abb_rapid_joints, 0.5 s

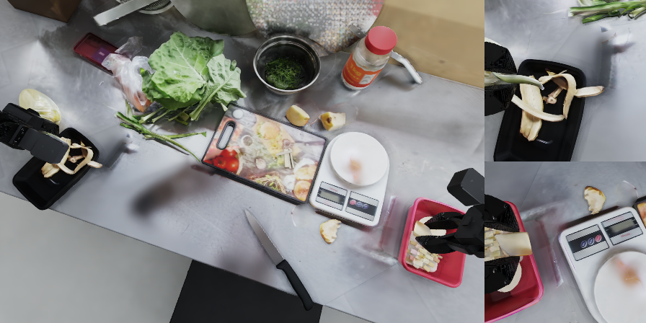R joints -96 -66 100 -116 -45 64 48, 404 -282 99, -2 19 -98, 92 -37 -9, 33. L joints -20 104 -49 -93 -5 -6 -45, 348 649 83, 19 19 -96, -97 18 -15, 13. Camera 234 96 771, 28 9 -95, 32 -95 0
T_ROB_R: MoveAbsJ [-95.5,-65.9,100.0,-115.5,-44.6,64.3,48.0], vmax, fine, tool0;
T_ROB_R: g_MoveTo 33.1;
T_ROB_L: MoveAbsJ [-19.8,104.1,-49.0,-92.7,-5.4,-5.6,-44.8], vmax, fine, tool0;
T_ROB_L: g_MoveTo 12.5;

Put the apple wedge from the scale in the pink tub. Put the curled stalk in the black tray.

T_ROB_R: MoveAbsJ [-90.5,-71.4,101.8,-116.9,-38.5,59.5,50.7], vmax, fine, tool0;
T_ROB_R: g_MoveTo 26.5;
T_ROB_L: MoveAbsJ [-18.8,115.5,-61.7,-100.6,-5.1,-7.2,-28.9], vmax, fine, tool0;
T_ROB_L: g_MoveTo 5.6;
